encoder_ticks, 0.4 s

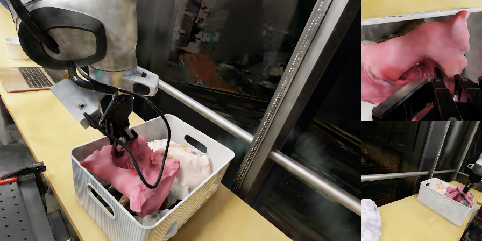R joints 16 2 -19 -144 1 153 -11, 494 -26 191, 12 0 -99, -12 99 -2, 16. Camera 299 -412 538, 61 63 -48, 78 -59 22
2235,2066,1826,408,2054,3784,1928,16

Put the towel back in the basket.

2227,2182,1851,405,2155,3918,1848,0
